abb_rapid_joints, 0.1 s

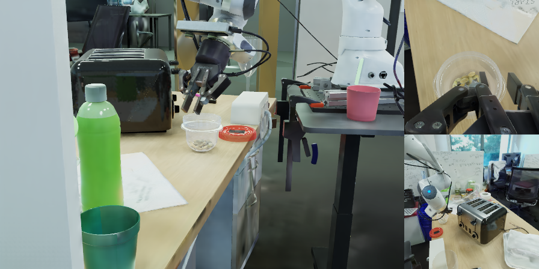R joints 33 31 7 -123 132 165 27, 457 386 92, 31 57 -76, 87 -50 -1, 30. Camera 355 1415 344, 7 -95 -29, -100 -8 0
MoveAbsJ [33.3,30.5,6.9,-122.9,132.1,165.3,27.5], vmax, fine, tool0;
g_MoveTo 30.1;

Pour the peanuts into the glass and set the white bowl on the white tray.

MoveAbsJ [34.2,33.6,5.9,-120.0,133.0,165.7,26.2], vmax, fine, tool0;
g_MoveTo 29.9;
